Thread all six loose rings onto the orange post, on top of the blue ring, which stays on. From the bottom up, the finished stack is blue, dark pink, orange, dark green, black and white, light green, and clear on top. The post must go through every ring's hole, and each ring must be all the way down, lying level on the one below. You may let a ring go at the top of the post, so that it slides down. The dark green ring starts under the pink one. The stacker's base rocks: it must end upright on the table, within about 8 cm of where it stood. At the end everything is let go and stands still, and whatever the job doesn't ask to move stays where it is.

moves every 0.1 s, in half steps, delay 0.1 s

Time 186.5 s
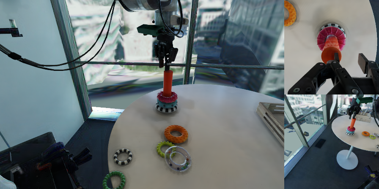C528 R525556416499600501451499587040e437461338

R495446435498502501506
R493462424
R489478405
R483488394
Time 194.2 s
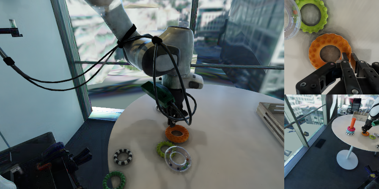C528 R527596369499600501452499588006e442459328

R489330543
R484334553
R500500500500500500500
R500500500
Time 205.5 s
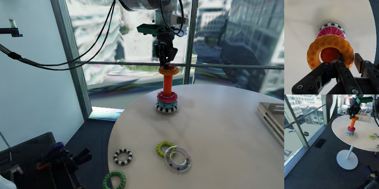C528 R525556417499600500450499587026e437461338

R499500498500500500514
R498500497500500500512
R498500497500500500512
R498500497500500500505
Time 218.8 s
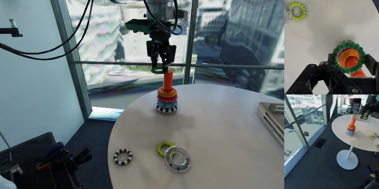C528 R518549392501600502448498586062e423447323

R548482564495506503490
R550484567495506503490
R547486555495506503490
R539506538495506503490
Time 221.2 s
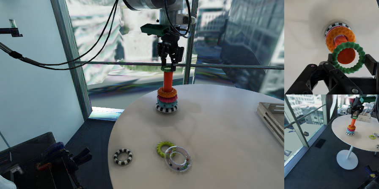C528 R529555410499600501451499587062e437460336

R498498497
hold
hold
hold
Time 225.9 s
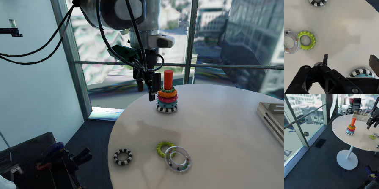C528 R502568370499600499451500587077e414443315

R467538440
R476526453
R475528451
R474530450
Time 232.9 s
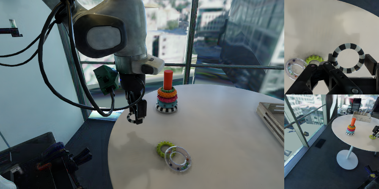C528 R494577358500600504464497593062e410442311

R572414598492536503490
R575418599492536503490
R577418597492536503490
R580418598492536503490
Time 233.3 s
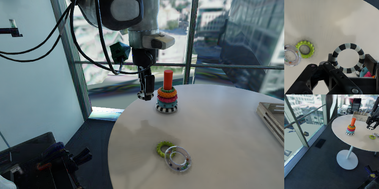C528 R504565374500600505481496598062e414443315

R580418598491536501490
R575426589491534501490
R569434579491530501490
R564442570488528501490
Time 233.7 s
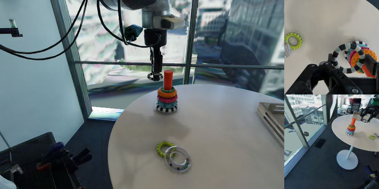C528 R513554389500600505496495600062e421446321

R563454568488528501490
R563462568490526500490
R561470565490524500490
R550478546490520500490
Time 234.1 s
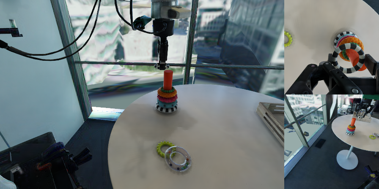C528 R521549401499600506507495600062e428451327

R541496530489514498490
R530510515489510498490
R523516508489508498490
R520514503489506498490
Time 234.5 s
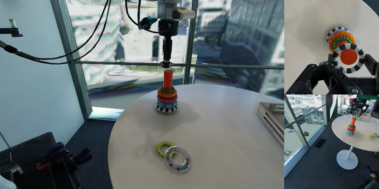C528 R525551407498600505512495599062e433455332

R517508503489506495490
R516502501489506495490
R516498501491506494490
R516496501491506494490
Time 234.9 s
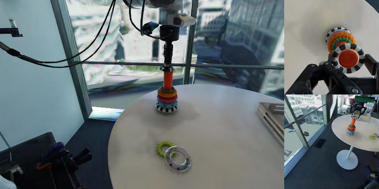C528 R526555409497600504513496599062e436458334

R517498500493506493490
R517496500493504493490
R515492497493504493490
R512488496491504494490
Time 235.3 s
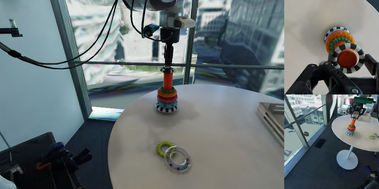C528 R527557410497600504513496599062e437459335

R511488495491504494490
R510488493491504494490
R510488493492504496490
R507488493492504496490
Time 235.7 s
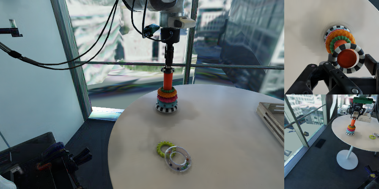C528 R528557410498600503513497599062e437459336

R504488495496504498490
R503492493
R500494493
R500498493
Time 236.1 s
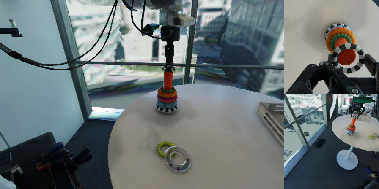C528 R529556410500600502515499599062e437460336

R499498496
R496500498
hold
hold
hold
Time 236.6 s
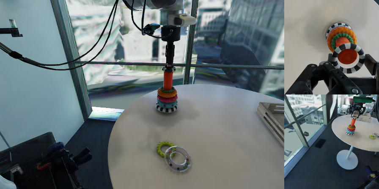C528 R529556409500600501515499599062e437460336

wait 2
R497508500
R496516501
R496526501
R498534501
R501538504
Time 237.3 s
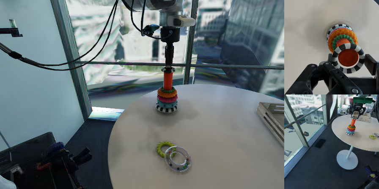C528 R528557409499600500515500599062e437460336

R503540505
R505536507
R506528505
R506518505500500497514
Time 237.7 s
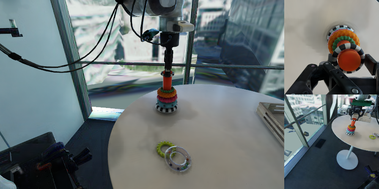C528 R527561408499600500515500599062e438460337

R506512505502500496514
R506508505502500496514
R506508505502500496507
R506508505
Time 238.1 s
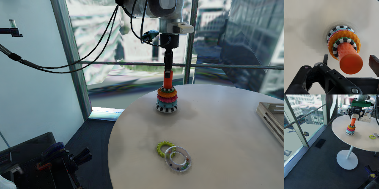C528 R528562409499600500515500599076e438461337

R505508504
R504506502
R503504500
hold
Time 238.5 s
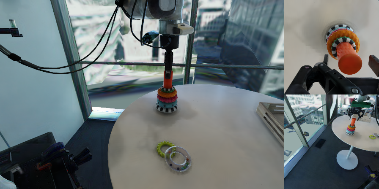C528 R528563409500600501515499599075e438461337

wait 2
R500468500
R500438500
R497408485500504500509
R490386465500508503509
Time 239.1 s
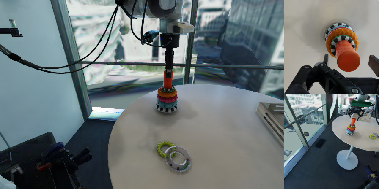C528 R529561410501600501515498599077e437460336

R484404436498514504506
R478430415498520504500
R472458399499522506500
R469480419499516506500
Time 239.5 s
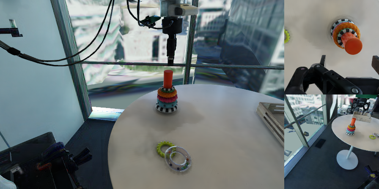C528 R530548402502600501522499597084e433455332

R465500420502516506500
R465512420503518505500
R464522412503522505500
R468516432504516502500
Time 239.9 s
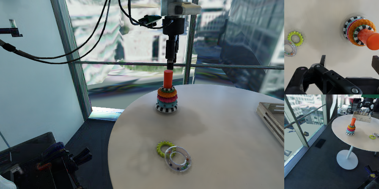C528 R528548390501600499531501595084e429451327

R469526436504518502500
R470536438506518501500
R470546433506522501500
R473536445507518503500
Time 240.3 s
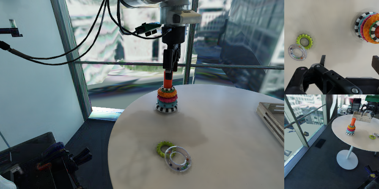C528 R526554380501600498540501592084e427449324

R474540447507518503500
R474544447507520503500
R475552444507522503500
R476540456507518503500
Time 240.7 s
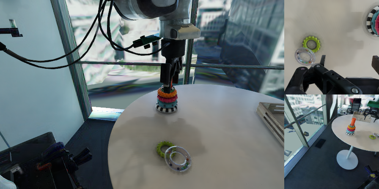C528 R525563371501600498548501588084e426448322

R476542456507518503500
R477546455507520503500
R477554447506522501500
R480542458506518501500
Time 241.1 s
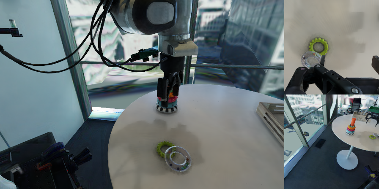C528 R523571363501600498556501583084e427448321

R481546457507520503500
R485550454507522503500
R487558450507522503500
R490550458506518501500
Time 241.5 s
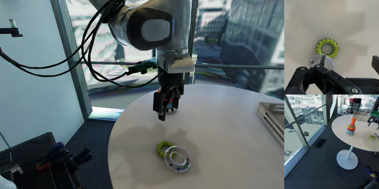C528 R521579355501600499563500578084e428448320

R489546464506516501500
R492540471506514501500
R493534476504512502500
R495528479504510502500
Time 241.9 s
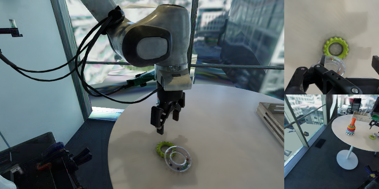C528 R520586349501600499568500573084e430449320

R496524483504510502500
R496520488506508501500
R496516488506508501500
R497516490506508501500
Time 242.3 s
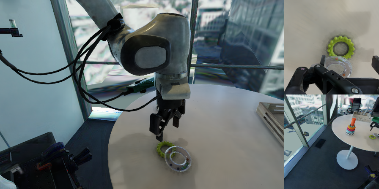C528 R519590346501600498571500571084e431450320

R497514490504506502500
R497514490504506502500
R498510494504506502500
R498508497506506501500
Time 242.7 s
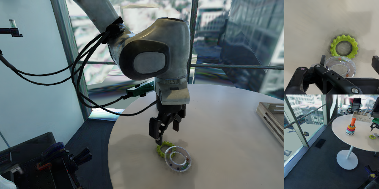C528 R519592344501600498572500570084e432451320

R498504501506504501500
R498502501506504501500
R498500501504504502500
R500500503504502502500
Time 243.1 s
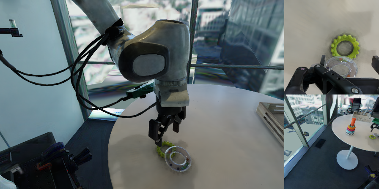C528 R518593343501600499573500569084e432451320

hold
hold
hold
hold
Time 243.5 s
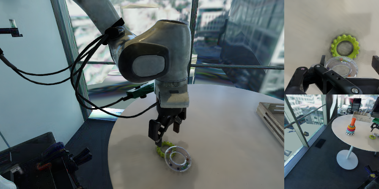C528 R518593343501600500574499568084e433451320

hold
hold
hold
hold
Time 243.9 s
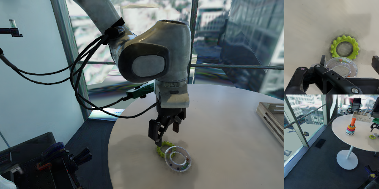C528 R518593344501600500573499568084e433451320

hold
R500526500
R498556501
R498572501
R503580500
R506564501
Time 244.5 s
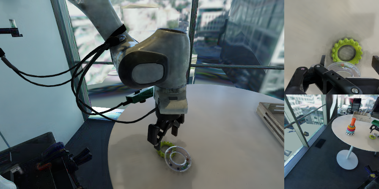C528 R517599344500600501573500568084e436453321

R508542501
R511520502
R512506503
R510500503
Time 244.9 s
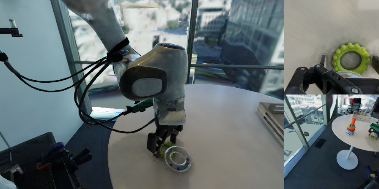C528 R517606344499600500573501568084e440456323

R508500501
R506500501
R506502501
R506502501502500499460
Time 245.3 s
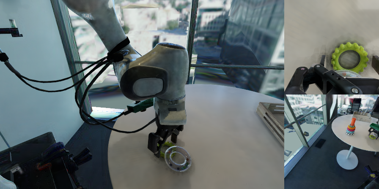C528 R518605344500600500573500568084e440456323

R503502500502500499460
R503502500500500500460
R500502500500500500460
R500502500500500500460
